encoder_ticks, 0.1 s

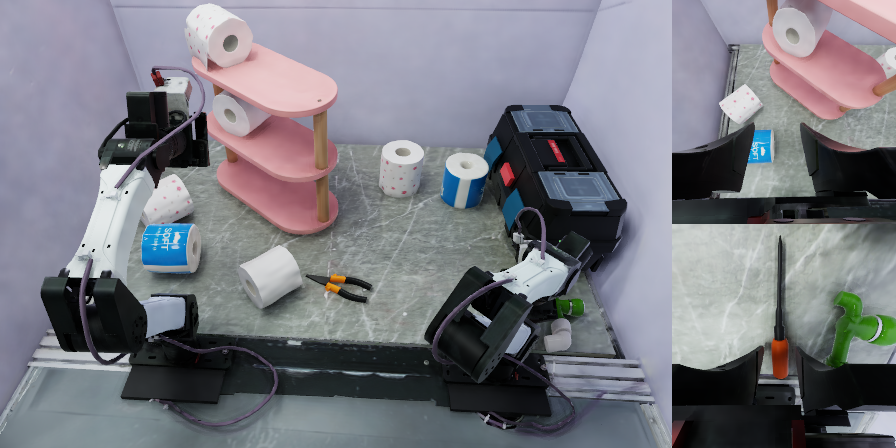R joints -44 41 19 -49 -18 -43, 121 -372 23, 47 0 -88, 4 -100 2, 44. L joints 2 48 62 -41 0 0, 278 312 300, 90 2 -43, 2 -100 0, 63. Camera -520 -30 884, 72 4 -69, 6 -100 0
1551,2515,2267,1494,1844,1564,44,2068,2599,2751,1581,2047,2051,63

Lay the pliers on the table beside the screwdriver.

1552,2503,2301,1430,1841,1567,44,2068,2599,2751,1581,2047,2051,64
